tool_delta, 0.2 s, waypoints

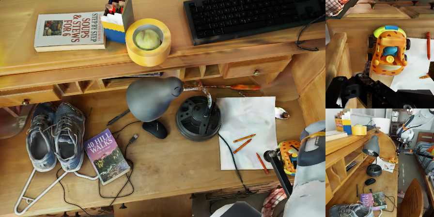R 467 991 196, -10 98 20, -99 -7 -14, 86. Camera 1115, 0 93 36, 100 0 0

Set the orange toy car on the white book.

R498495508499497501501
